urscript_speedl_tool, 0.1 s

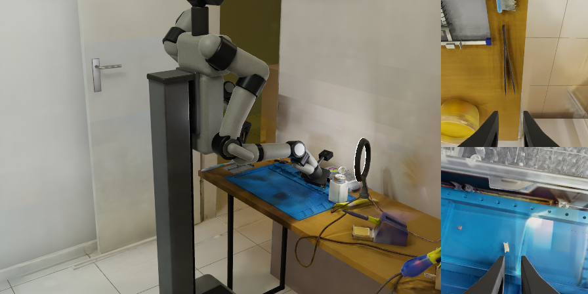R 404 810 1777, 47 75 46, 71 0 -71, 12. L 101 745 2124, 20 97 15, -60 0 80, 18. Base. Camera 837, 0 34 94, 100 0 0

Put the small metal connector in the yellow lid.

speedl(in_tool([0.009, -0.002, 0.004, 0.02, 0.05, -0.02]), a=5) # right
rq_move(218) # right
speedl(in_tool([0.000, 0.000, 0.000, 0.00, 0.00, 0.00]), a=5) # left
rq_move(202) # left
set_base([0.000, 0.000, 0.00])
